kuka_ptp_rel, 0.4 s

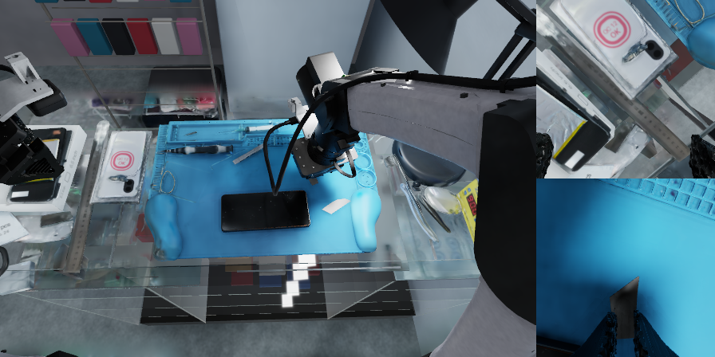R joints 19 110 72 -40 0 -1, 368 -105 31, 18 6 -98, 34 -94 0, 13. L joints 23 99 87 -71 14 66, 327 325 156, 19 -19 -96, -70 -71 0, 86. Camera 54 -2 561, 48 -3 -87, -3 -100 2

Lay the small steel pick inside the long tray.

R: PTP_REL {A1 0.06, A2 0.97, A3 0.19, A4 -0.43, A5 0.10, A6 0.04}
R: GRIP(30.6)
L: GRIP(86.0)
